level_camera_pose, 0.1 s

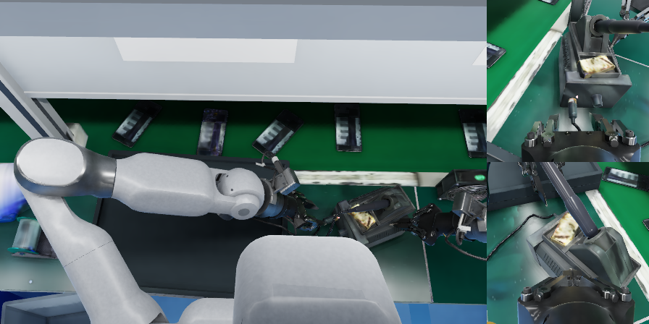R 346 1011 307, -55 80 23, 36 -2 93, 0. L 173 1027 337, 66 75 8, 31 -17 -93, 45. Camera 1110, -1 90 43, 100 2 0
R587753327445580523536498593000 L543757334566575508531483407045

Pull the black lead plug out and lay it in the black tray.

R588755326447582521537500593000
